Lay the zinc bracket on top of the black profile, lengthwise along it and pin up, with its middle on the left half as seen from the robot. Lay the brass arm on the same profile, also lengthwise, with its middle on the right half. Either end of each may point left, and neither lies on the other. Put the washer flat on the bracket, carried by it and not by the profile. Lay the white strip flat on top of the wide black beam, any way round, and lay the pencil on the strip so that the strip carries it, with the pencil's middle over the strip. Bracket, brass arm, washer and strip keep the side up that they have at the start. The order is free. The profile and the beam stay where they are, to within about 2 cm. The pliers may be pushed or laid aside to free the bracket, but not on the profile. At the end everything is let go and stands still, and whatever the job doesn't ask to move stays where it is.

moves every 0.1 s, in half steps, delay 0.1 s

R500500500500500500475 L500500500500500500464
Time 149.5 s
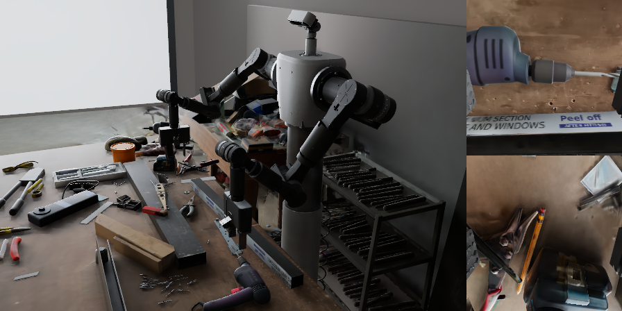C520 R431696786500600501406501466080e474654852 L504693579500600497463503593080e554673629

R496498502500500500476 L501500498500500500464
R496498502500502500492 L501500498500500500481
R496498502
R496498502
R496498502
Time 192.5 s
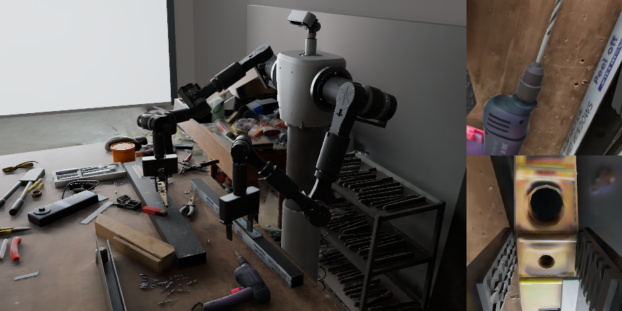C520 R425703706501600500403501475034e463633782 L506694593500600500578500563080e571677599

R497494498
hold
hold
hold
R504498501e500500500
R519498501500498500490e501510508
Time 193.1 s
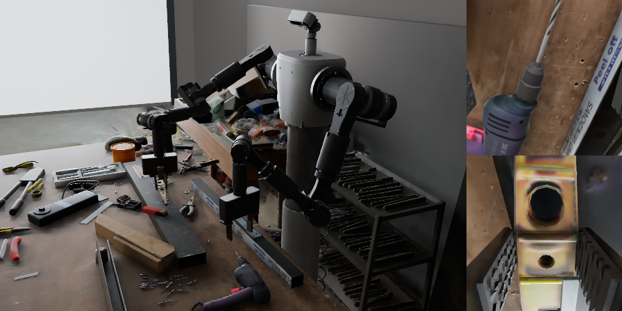C520 R425702706501600500403500475034e463633784 L506694593500600500578500563080e571677599

R537500504500494500490e502520518
R556504508499492502490e503530531
R573506515500490503490e504538539
R587508522502486501490e506540543
R597508529500484500490e508540547
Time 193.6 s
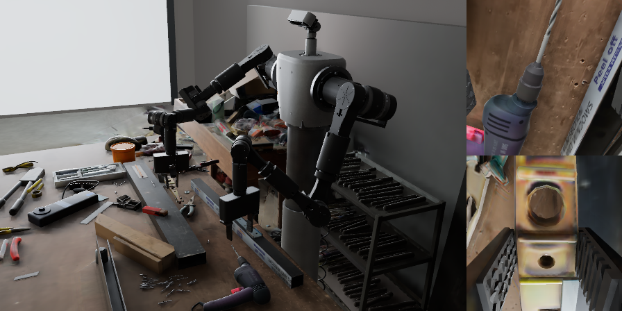C520 R441701708499600499405499468034e464639791 L506694593500600500578500563080e571677599

R601510537500484500490e510540549
R599510540501486498490e511536544
R588508538501488498490e511530537
R569506531500490500490e508522530
R539504520500492500490e506514519
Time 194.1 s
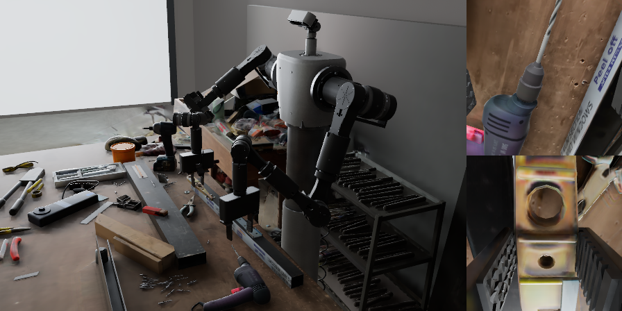C520 R466703717500600500410500456034e466647800 L506694593500600500578500563080e571677599

R513502509e503506507
hold
hold
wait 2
R509506504
R517510507
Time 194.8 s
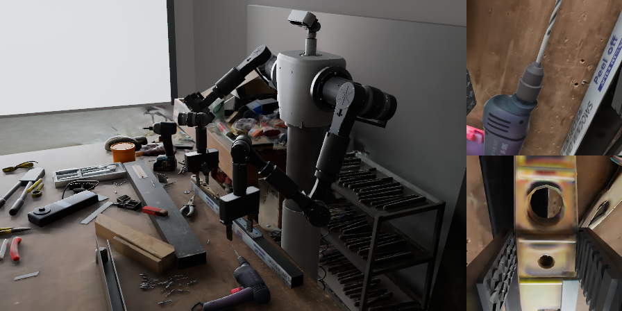C520 R468703719500600500411500455034e467649803 L506694593500600500578500563080e571677599

R519512508500502500490
R518512510
R511508508
R507510505
R506514502
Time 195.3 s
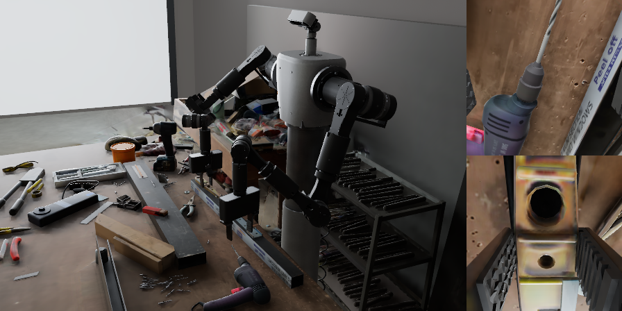C520 R472706721501600500410501456034e468651804 L506694593500600500578500563080e571677599

R508514503
R503514502
R502514501
R502508501
R500502500501500498514
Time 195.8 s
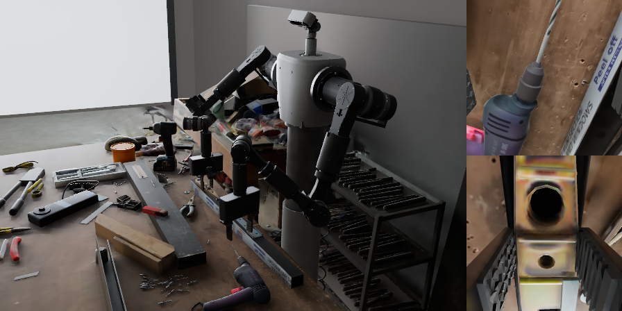C520 R472709721500600500410500456034e469652805 L506694593500600500578500563080e571677599

R500500500500500500511
R500500500500500500506
hold
hold
hold
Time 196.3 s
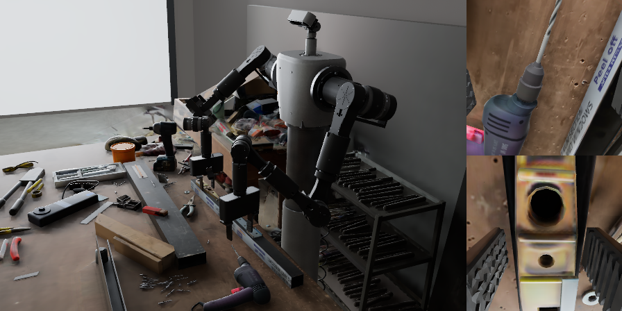C520 R473709721501600500410501456045e469652805 L506694593500600500578500563080e571677599

hold
R500488500
R500478500
R498474499499500502492
R498474499499500502492
R498486499
R498496499
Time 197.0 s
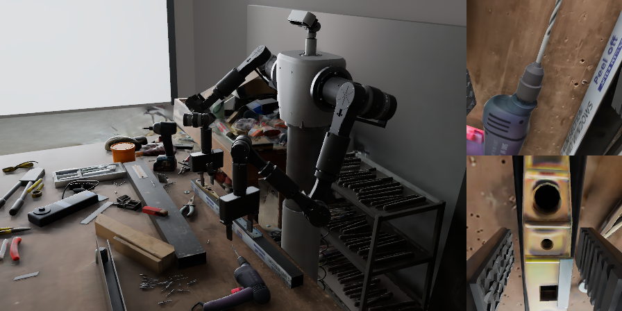C520 R472704721500600500410500456037e468651804 L506694593500600500578500563080e571677599

hold
hold
R489498502500512500500e503506502
R461494510498540499500e515522510
R432494528496570499500e527538521
R414500549497590498500e533548530
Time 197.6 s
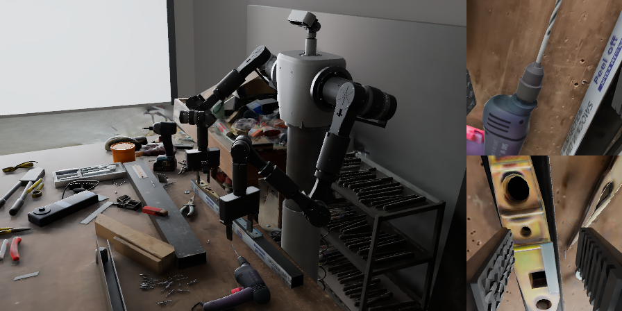C520 R464702723499600498401499485037e470654806 L506694593500600500578500563080e571677599

R412508570500592497500e534548531
R427512573502580497500e532540527
R458512553502552497500e522526518
R487506522501518498500e509512509
R499502504
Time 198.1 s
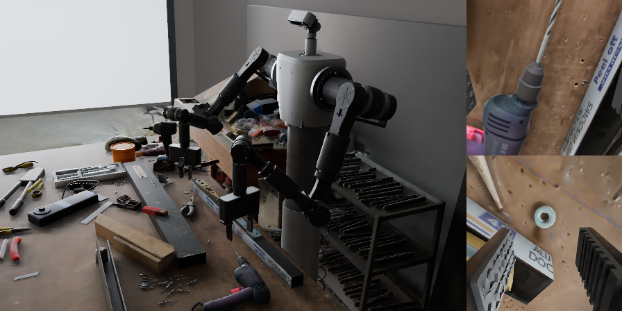C520 R448704737500600500409500542037e476663811 L506694593500600500578500563080e571677599

hold
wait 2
R500530500e510510507
R500586500e527526514
R505598503e530528516
R510552507e516516512
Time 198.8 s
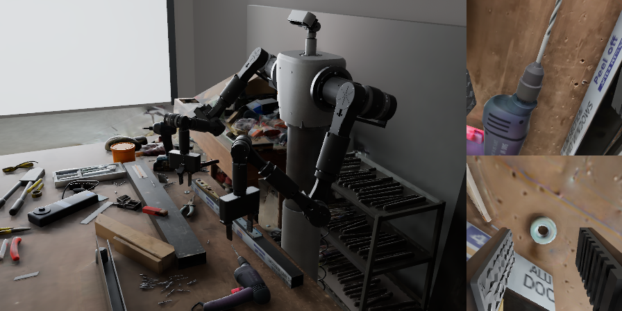C520 R448717737500600499410500543037e479665813 L506694593500600500578500563080e571677599

R505512503
hold
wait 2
R497506500
R494510501
R496510502
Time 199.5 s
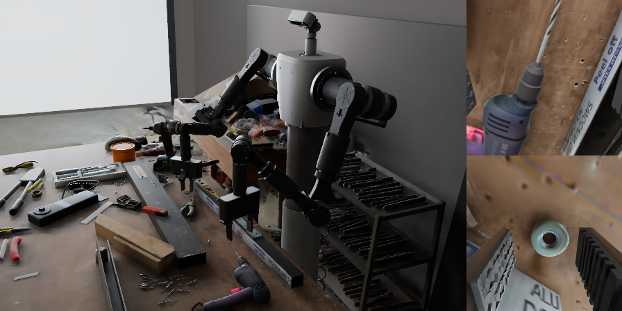C520 R448719737501600500409501542037e481667814 L506694593500600500578500563080e571677599

R497510500
R499510502
R500508500
R500508500
R500508500
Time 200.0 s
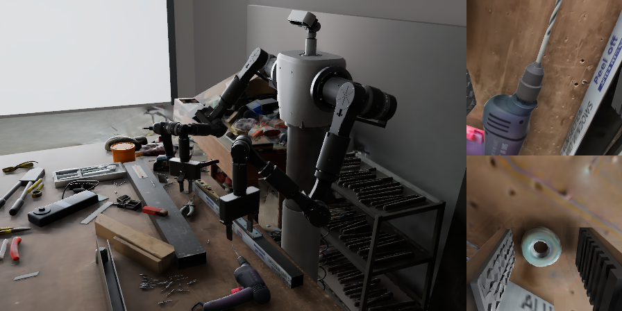C520 R447721737500600499409500542037e481667814 L506694593500600500578500563080e571677599

R500504500500500500462
R502502501500500500462
R502502501500500500478
R501500498500500500478
R500500500500500500478
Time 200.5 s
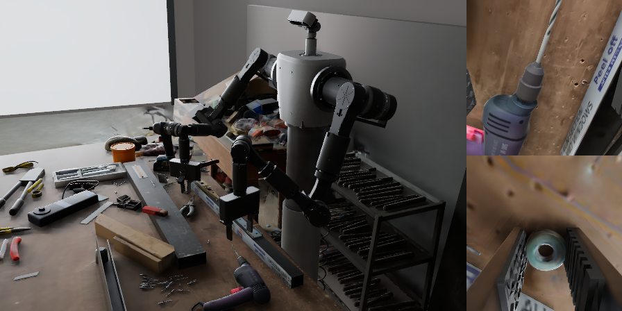C520 R447722737500600499409500542023e481667814 L506694593500600500578500563080e571677599

R500490500
R500478500
R498472499
R498472499
R498472499
R497472500
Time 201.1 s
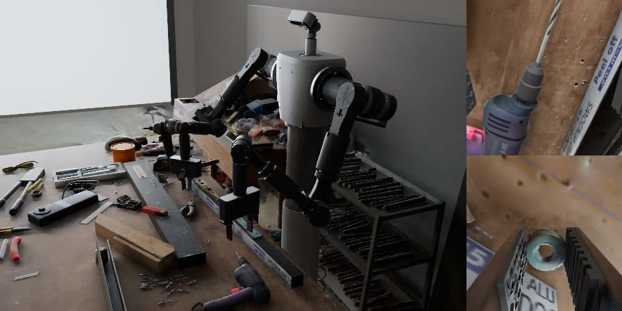C520 R448716738501600500409501542023e480666813 L506694593500600500578500563080e571677599

R497472500
R498472499
R498472499
R498472499
R497470498
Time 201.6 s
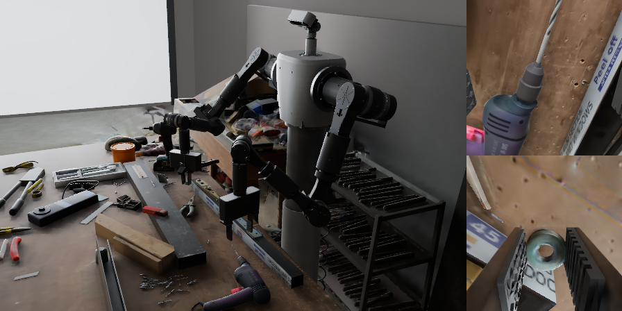C520 R448709738501600500409501542023e478664813 L506694593500600500578500563080e571677599

R497470498
R498472499
R498472499
R498484499
R498496499
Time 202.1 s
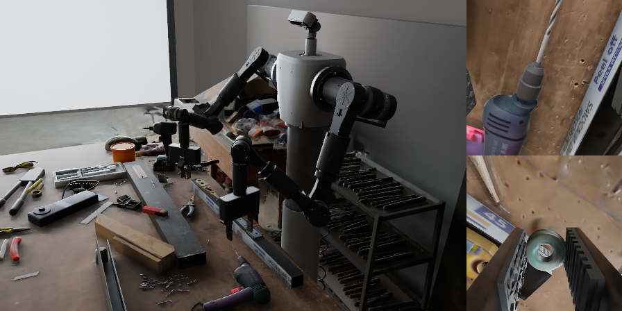C520 R448703738501600500409500542023e476662811 L506694593500600500578500563080e571677599

R498498499
hold
R511500474498498499490e499496484
R545504412495488494490e498486444
R591504339491478489490e496470394
R631500294491472489490e499448355
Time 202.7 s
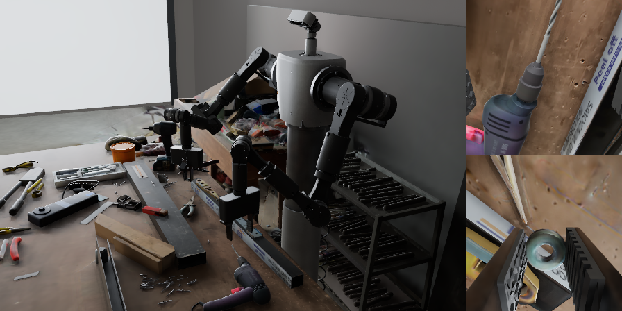C520 R457704720505600496407506535023e476657799 L506694593500600500578500563080e571677599

R656494282495468494490e508428332
R663490299499468502490e522410327
R649490334501472508490e532402339
R617492372504478515490e541404362
R581494410503484517490e541420397
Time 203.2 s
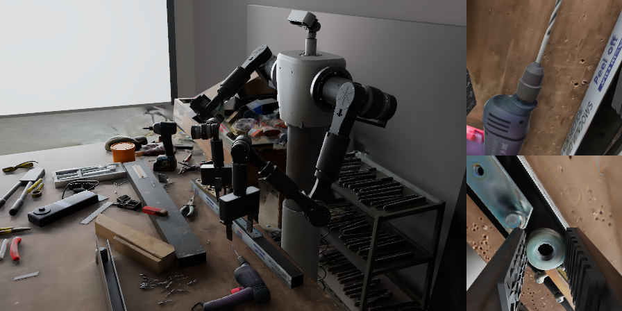C520 R495704673505600497401505512023e480640764 L506694593500600500578500563080e571677599

R544494448501492513490e528450439
R517494480501496506490e512478476
R503496495
hold
hold
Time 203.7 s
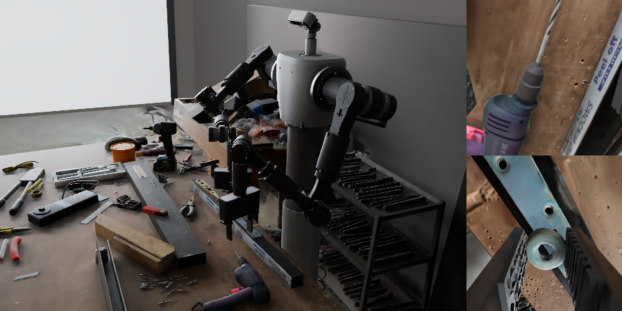C520 R501703667500600497400500509023e485631752 L506694593500600500578500563080e571677599

hold
R494510498
R491518496
R494522498
R498524499
R500520500
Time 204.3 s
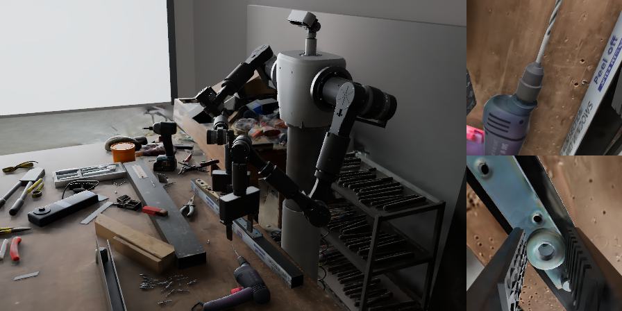C520 R499707666499600497400500509023e485631752 L506694593500600500578500563080e571677599

R502514501
R502506501500498500515
R500502500500498500515
R501500498500500500508
hold
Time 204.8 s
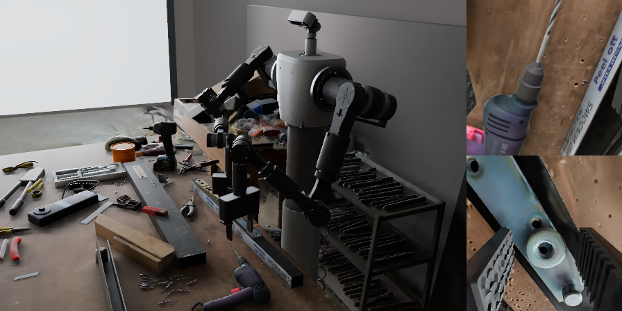C520 R499709666499600497400500508037e486632752 L506694593500600500578500563080e571677599

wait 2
R500488500
R500476500
R498472499
R498472499e498500503
R498472499e499500502
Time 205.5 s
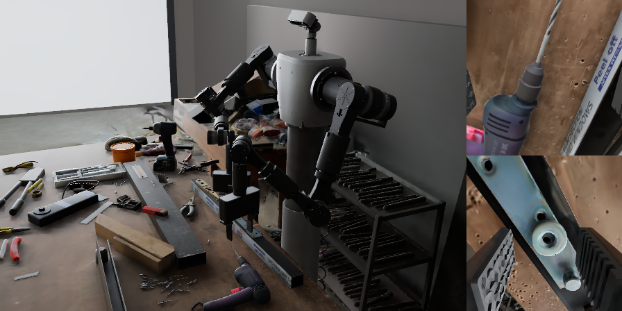C520 R499704666499600498400499508037e485631752 L506694593500600500578500563080e571677599

R501472498
R498472499500500500540
R498472499500500500540
R498484499499500502525
R498496499499500502505
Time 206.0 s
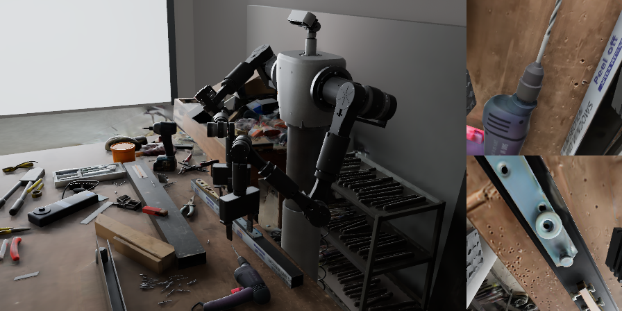C520 R500698666500600498400500507078e485629751 L506694593500600500578500563080e571677599

hold
hold
hold
hold
hold
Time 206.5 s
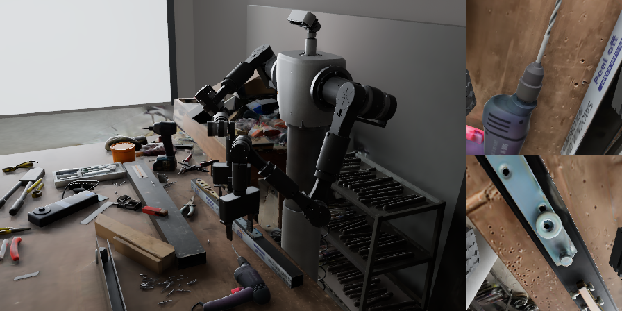C520 R500698666499600498400500507079e484629752 L506694593500600500578500563080e571677599

hold
hold
hold
hold
hold
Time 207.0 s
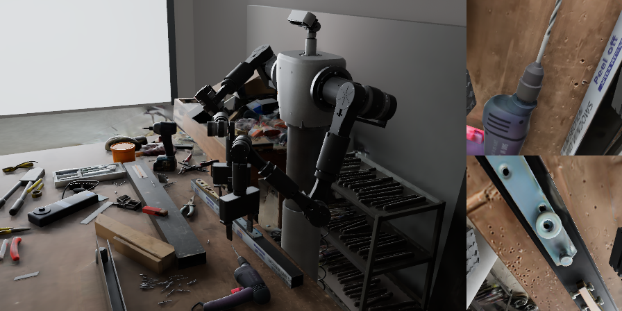C520 R500698666499600498400500507079e484629752 L506694593500600500578500563080e571677599

hold
hold
hold
hold
hold
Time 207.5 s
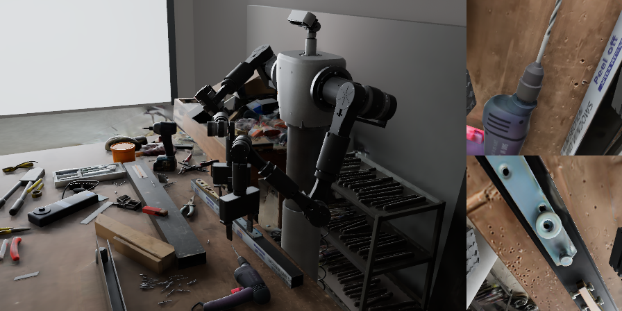C520 R500698666499600498400500507079e484629752 L506694593500600500578500563080e571677599

done
